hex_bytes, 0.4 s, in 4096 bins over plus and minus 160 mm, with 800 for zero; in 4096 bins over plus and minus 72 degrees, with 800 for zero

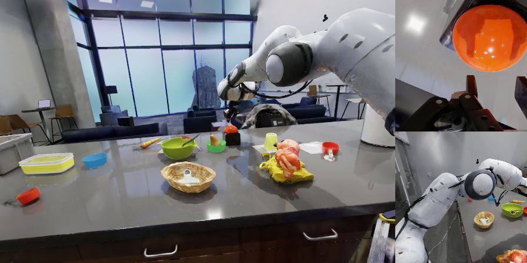R 196 222 1054, -10 86 51, -86 18 -48, 36. Camera 387, -2 26 97, 100 7 0

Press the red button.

8998389018018077FCFEF
